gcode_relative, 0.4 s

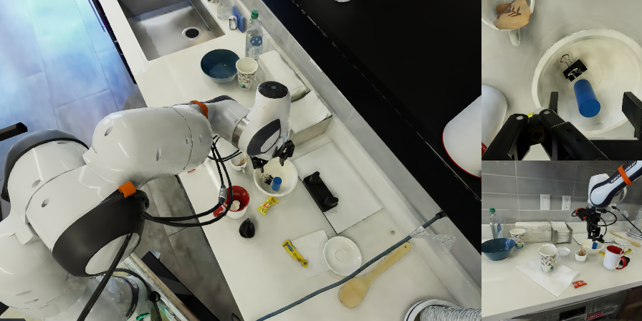R 593 -82 105, -2 -12 -99, 86 -50 4, 64. Camera 224 -262 927, 34 29 -89, 65 -76 0

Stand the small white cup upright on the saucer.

G91 G1 X-10.3 Y82.1 Z-5.7 A-7.0 B4.5 C18.4 S83.2
